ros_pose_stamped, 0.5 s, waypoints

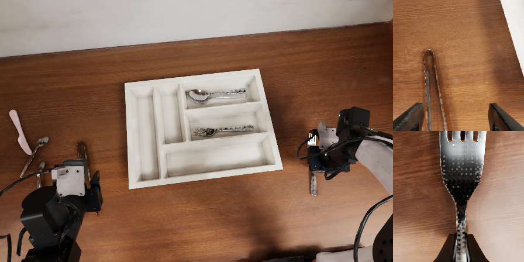R 266 -363 19, 0 0 -100, -19 -98 0, 9. L 290 268 119, 75 2 -66, -6 -99 -9, 53. Camera 162 9 756, 32 -5 -95, -11 -99 1
right_pose: {position: {x: 0.2660, y: -0.3629, z: 0.0185}, orientation: {x: 0.996, y: -0.093, z: -0.001, w: 0.000}}
right_gripper: {position: 0.0095}
left_pose: {position: {x: 0.2899, y: 0.2676, z: 0.1190}, orientation: {x: -0.909, y: 0.047, z: -0.414, w: 0.030}}
left_gripper: {position: 0.0530}

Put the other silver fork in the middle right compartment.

right_pose: {position: {x: 0.3193, y: -0.2894, z: 0.1207}, orientation: {x: 0.984, y: 0.170, z: 0.046, w: 0.018}}
right_gripper: {position: 0.0000}
left_pose: {position: {x: 0.3625, y: 0.3145, z: 0.0895}, orientation: {x: -0.988, y: -0.072, z: -0.136, w: 0.012}}
left_gripper: {position: 0.0526}
